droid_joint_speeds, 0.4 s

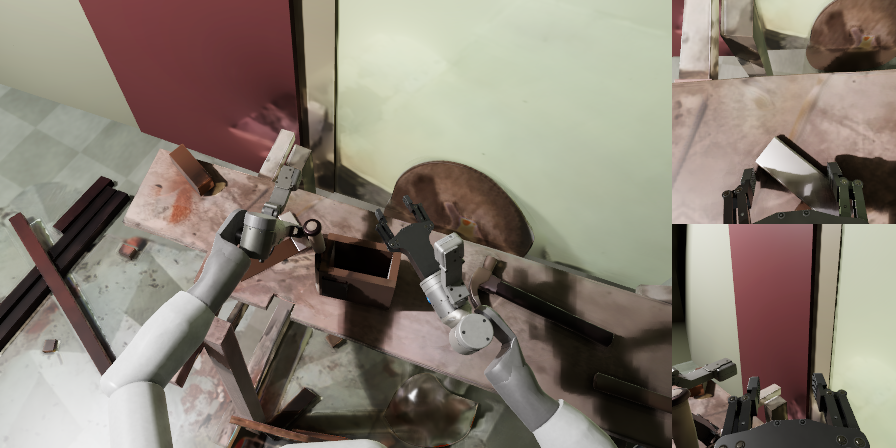R joints 23 49 -35 -113 49 3 -15, 554 -123 267, 89 44 15, 44 -90 4, 50. L joints -71 17 73 -54 -90 51 24, 662 81 17, 52 -19 -83, -34 -94 1, 70. Camera 48 10 1171, 47 -3 -88, -4 -100 1

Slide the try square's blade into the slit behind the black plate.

[0.00, 0.00, 0.00, 0.00, 0.00, 0.00, 0.00, 0.30, -0.12, 0.15, 0.14, -0.08, 0.09, 0.30, -0.35, 0.27]
